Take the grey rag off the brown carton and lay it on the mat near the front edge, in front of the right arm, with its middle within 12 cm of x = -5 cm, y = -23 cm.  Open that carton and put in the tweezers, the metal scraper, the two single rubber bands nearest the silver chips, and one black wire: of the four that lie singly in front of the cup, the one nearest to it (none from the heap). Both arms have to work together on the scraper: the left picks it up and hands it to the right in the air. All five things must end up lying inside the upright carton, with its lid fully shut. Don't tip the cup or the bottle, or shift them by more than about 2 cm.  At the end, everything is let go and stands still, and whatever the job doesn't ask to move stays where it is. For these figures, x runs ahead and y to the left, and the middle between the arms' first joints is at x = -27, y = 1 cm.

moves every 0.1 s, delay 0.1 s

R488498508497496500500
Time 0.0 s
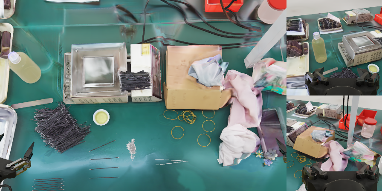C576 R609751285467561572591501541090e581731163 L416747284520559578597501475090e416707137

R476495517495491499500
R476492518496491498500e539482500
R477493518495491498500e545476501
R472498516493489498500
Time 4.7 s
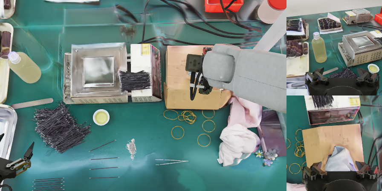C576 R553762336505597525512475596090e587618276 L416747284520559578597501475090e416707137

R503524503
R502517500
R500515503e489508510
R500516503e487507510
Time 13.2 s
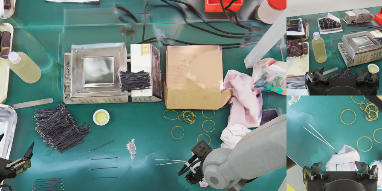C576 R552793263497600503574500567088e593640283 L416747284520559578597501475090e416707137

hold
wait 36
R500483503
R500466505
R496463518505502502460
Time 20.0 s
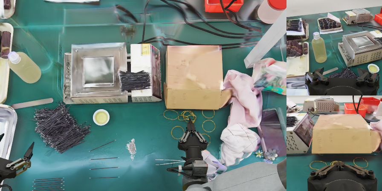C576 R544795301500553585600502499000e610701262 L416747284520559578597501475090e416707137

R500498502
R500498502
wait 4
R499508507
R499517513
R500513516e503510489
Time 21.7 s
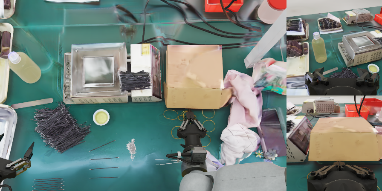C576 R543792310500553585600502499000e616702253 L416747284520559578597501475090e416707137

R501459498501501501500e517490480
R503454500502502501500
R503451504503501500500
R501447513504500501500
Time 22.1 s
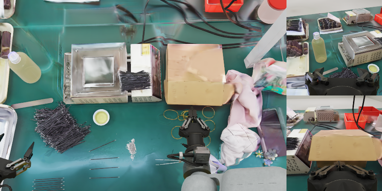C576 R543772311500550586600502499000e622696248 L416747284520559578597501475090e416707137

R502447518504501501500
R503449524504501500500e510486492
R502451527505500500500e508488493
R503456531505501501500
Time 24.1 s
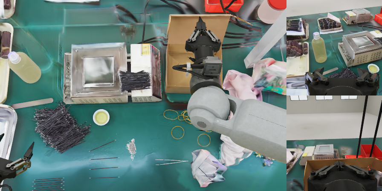C576 R544731363501541591600502498000e622682258 L416747284520559578597501475090e416707137

R499500507
R499500506
R499500505
R500500505
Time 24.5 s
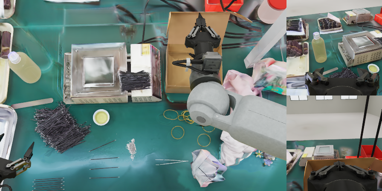C576 R544731365501541591600502498000e621682259 L416747284520559578597501475090e416707137

R499500506
R500500504
hold
hold
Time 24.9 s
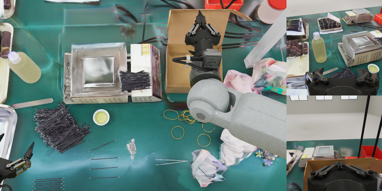C576 R544731367501541591600502498000e621682258 L416747284520559578597501475090e416707137

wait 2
R499503489497495498500
R498505477494491496500
R503507468493489494500
R503508465492487493500
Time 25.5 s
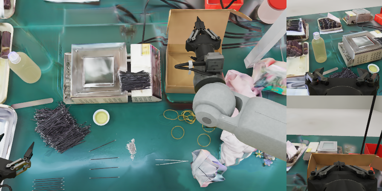C576 R543733359492547588599497511000e625679254 L416747284520559578597501475090e416707137

R506505478495493495500
R505506480495493496500
R498512471492488494500
R500514467491488493540
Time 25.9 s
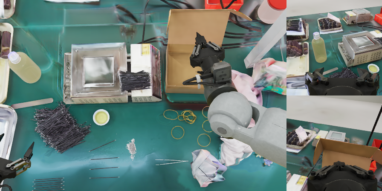C576 R543736348483557580596491527000e631674245 L416747284520559578597501475090e416707137

R499515469491487493540
R497517470491487493537
R498518472492487492518
R494521473491487493507
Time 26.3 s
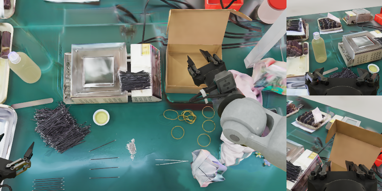C576 R542742336475569568587485548044e634671238 L416747284520559578597501475090e416707137

R493524474491487493500
R492525476492487493500
R493527477491487493500e498491510
R495516487494492496500e498490510
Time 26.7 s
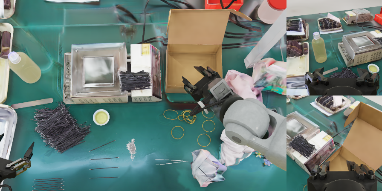C576 R539753325470580552574485566045e634670239 L416747284520559578597501475090e416707137

R496515491495492495500
R492524483493488493500
R494518488495492496500
R494518489495492496500e494490516
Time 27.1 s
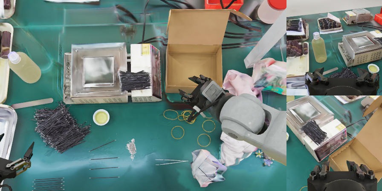C576 R537759321470586542564485576045e632667244 L416747284520559578597501475090e416707137

R494526485492488494500e490484526
R496517491495491495500
R497518493496492495500
R494528486492488494500
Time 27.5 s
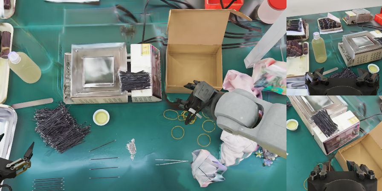C576 R535767317471591531552487585045e628663252 L416747284520559578597501475090e416707137

R496521490494492495500e486484526
R497520494496491495500e482483528
R496525490494488494500
R499521493495492495500
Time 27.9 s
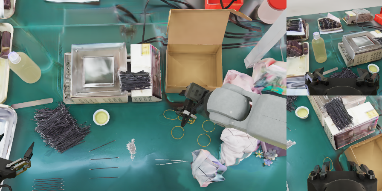C576 R534777312475595517537493593045e621658262 L416747284520559578597501475090e416707137

R498518494496493496500
R498519492495493496500e476484527
R497518492495493496500e473480529
R500513497497493495500
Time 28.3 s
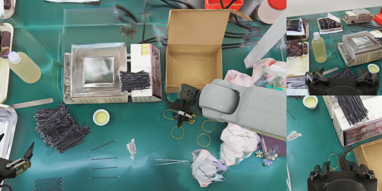C576 R533783310478597510529497596045e614655270 L416747284520559578597501475090e416707137

R500510498498496497500
R500509497498497498500e482487515
R500509495498497498500e479483516
R502506498499496497500
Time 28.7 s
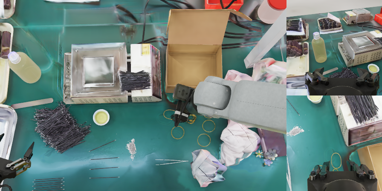C576 R532786309480598506524499597045e607651276 L416747284520559578597501475090e416707137

R501506499499497498500
R501506498e484489511
R500507497499498499500e481487512
R503506498499497498500
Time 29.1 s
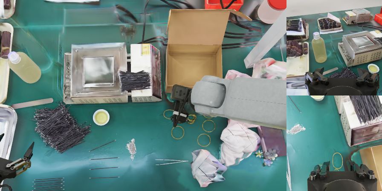C576 R532788309482598504521500598045e601647279 L416747284520559578597501475090e416707137

R501503499
R502502499e491493505
R501501499e492494504
R503501501
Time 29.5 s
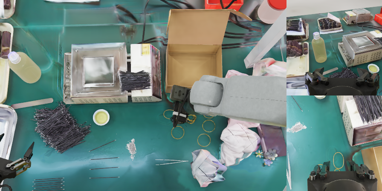C576 R532789308482598503520501598045e598645281 L416747284520559578597501475090e416707137

R502501501
hold
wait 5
R498509500500499500500
R498515500
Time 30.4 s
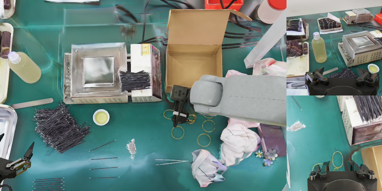C576 R532791309482598503519500598045e596645283 L416747284520559578597501475090e416707137

R498516498499498499500
R498513498e486503509
R498508499e488498507
R501507499
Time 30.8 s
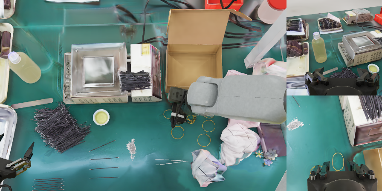C576 R531795309483598502518501598045e593648285 L416747284520559578597501475090e416707137

R500506500
R500507499500499500500
R499505499
R500505499
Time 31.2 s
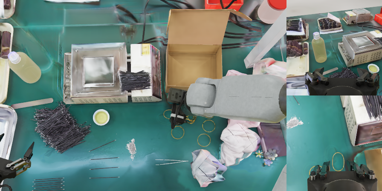C576 R531797309483598502517501599045e591648286 L416747284520559578597501475090e416707137

R500505499e493499504
R500505499e493499504
R501504500
R500502501500500500477
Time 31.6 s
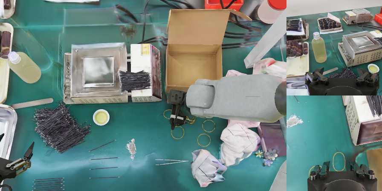C576 R531799309483598502517500599045e590649287 L416747284520559578597501475090e416707137

R500501499500500500477
R500501500500500500485
R501501500500500500492
R501501499500500500492
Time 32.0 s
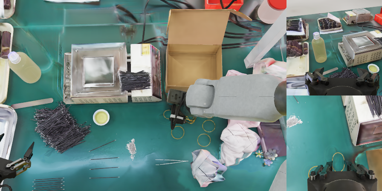C576 R531799309483598502517501599032e590647286 L416747284520559578597501475090e416707137

R501501499500500500491
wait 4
R502493501
R502486502
R505470509502500500490
R507458514504500500490
R510450520505500500490
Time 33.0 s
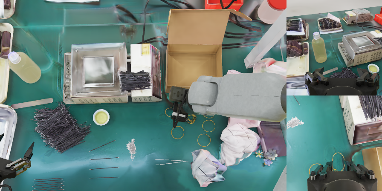C576 R533790311483598505517498599032e592641283 L416747284520559578597501475090e416707137

R512447522504500500490
R518455533505501500490
R523464542506501500490
R524481541505501500490
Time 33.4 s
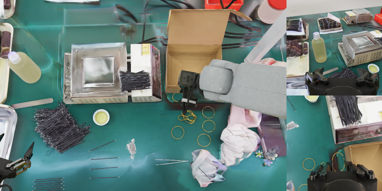C576 R540772325483598511516492598032e597631277 L416747284520559578597501475090e416707137

R521494538504501500490
R520501533503501500490
R512502519
R508511516
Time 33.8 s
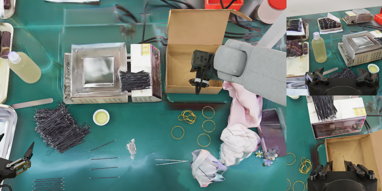C576 R546771336483597515517488598032e597632277 L416747284520559578597501475090e416707137

R506521519501499500490
R507526525
R503516514
R499518509
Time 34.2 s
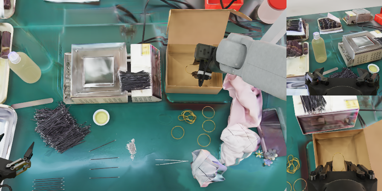C576 R549779344484597516517487598032e594638281 L416747284520559578597501475090e416707137

R496523509
R496526508e495525510
R496521507e497521507
R497514505
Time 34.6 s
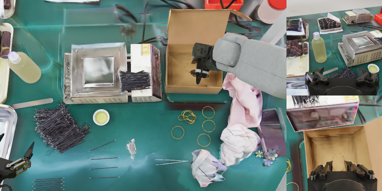C576 R548788347483597516517486598032e592644285 L416747284520559578597501475090e416707137

R497511504
R497509504
R496508503
R497507502
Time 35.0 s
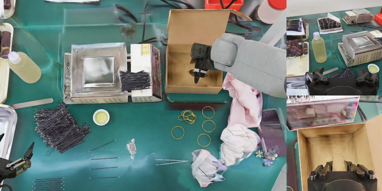C576 R548793349484597516517486598032e591649286 L416747284520559578597501475090e416707137

R497505502
R497504502
R497504502
R496504501
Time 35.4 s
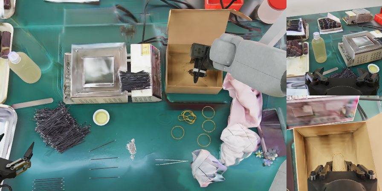C576 R548795350484597516517486598032e590651287 L416747284520559578597501475090e416707137

R497504501
R497502501
R497500500500500501514
R497499500500500501510
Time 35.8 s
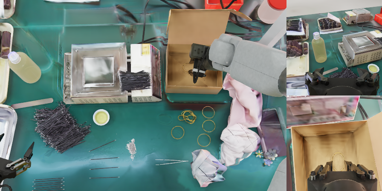C576 R548796350483597516516486598034e589652287 L416747284520559578597501475090e416707137

R497499500500500501506
R497499500
R498499500
hold
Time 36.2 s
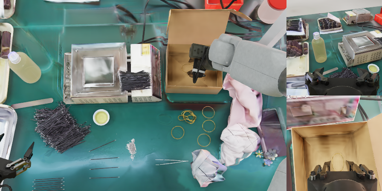C576 R547796350483597516516486598041e590651287 L416747284520559578597501475090e416707137

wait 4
R503481497499504500500
R506463495498507499500
R507448494498509500500
R506443490498511500500
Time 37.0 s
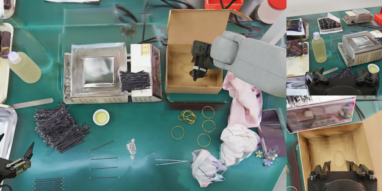C576 R549784347485598514525490596041e594644283 L416747284520559578597501475090e416707137

R502448476498512500514
R496455466498513500515e522469471
R491473462498510501510
R488486466499507501500
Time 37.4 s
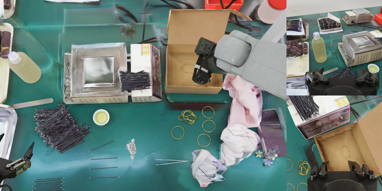C576 R548768332488598513543494590054e601631274 L416747284520559578597501475090e416707137

R490494465498507500500e500484492
R492496477499504500500e490481498
R496501478499503498500
R494505472499505499500
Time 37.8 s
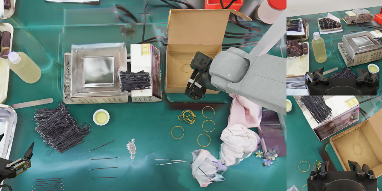C576 R545767322489599512550495587054e601627272 L416747284520559578597501475090e416707137

R490508464498506500500
R493505475498504500500e484486505
R493510476498504500500e477486510
R497515476499505497500
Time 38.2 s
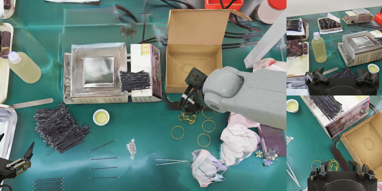C576 R542769311489599511557497582054e599626273 L416747284520559578597501475090e416707137

R493520467497506498500
R494514476497504499500
R494517480498503500500e487505512
R495521483499504500500e485509515
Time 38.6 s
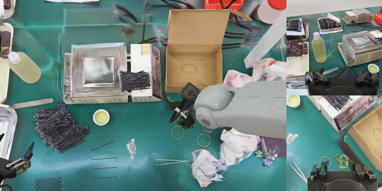C576 R539777301490599510564499577054e595628277 L416747284520559578597501475090e416707137

R499523477497504498500
R498519482498504499500
R497513488
R498511491499501499500
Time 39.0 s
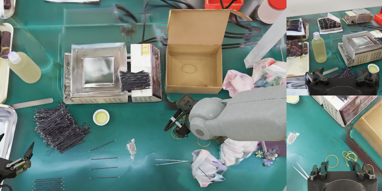C576 R538783295491599508568500574054e592632281 L416747284520559578597501475090e416707137

R498510493
R498509494499501500500
R499507495
R500506498500502500500
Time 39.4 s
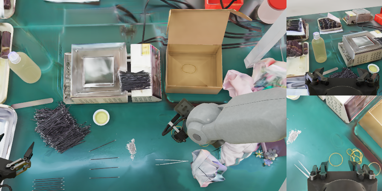C576 R537786292491599507569501573054e591635282 L416747284520559578597501475090e416707137

R500505498
R500505498
R500505498
R500505498500501499500
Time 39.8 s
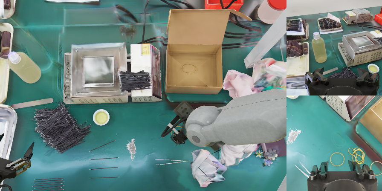C576 R537788291491599507570501571054e590637283 L416747284520559578597501475090e416707137

R500503499
hold
hold
hold
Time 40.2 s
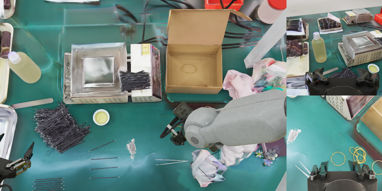C576 R537789290492599507571500571054e590639284 L416747284520559578597501475090e416707137

hold
R500509501
R499515502
R499517501
R499513501
R500508500
